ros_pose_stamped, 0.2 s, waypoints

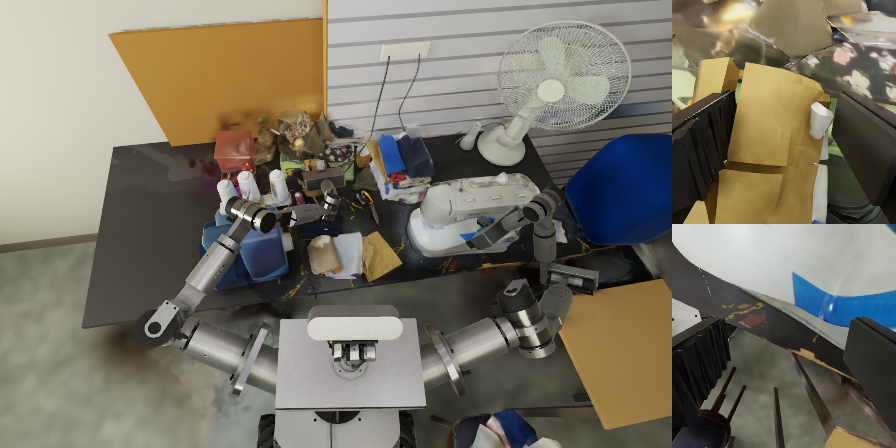R 352 -455 201, 25 3 -97, 58 -81 13, 72. L 683 77 133, 82 17 -55, 20 -98 -1, 57. Camera -157 48 1233, 48 -3 -88, -1 -100 2
right_pose: {position: {x: 0.3525, y: -0.4551, z: 0.2008}, orientation: {x: 0.942, y: 0.310, z: 0.125, w: 0.025}}
right_gripper: {position: 0.0717}
left_pose: {position: {x: 0.6828, y: 0.0770, z: 0.1328}, orientation: {x: -0.876, y: -0.086, z: -0.473, w: 0.051}}
left_gripper: {position: 0.0575}

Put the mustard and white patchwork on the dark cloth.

left_pose: {position: {x: 0.6814, y: 0.0757, z: 0.1482}, orientation: {x: -0.882, y: -0.087, z: -0.460, w: 0.049}}
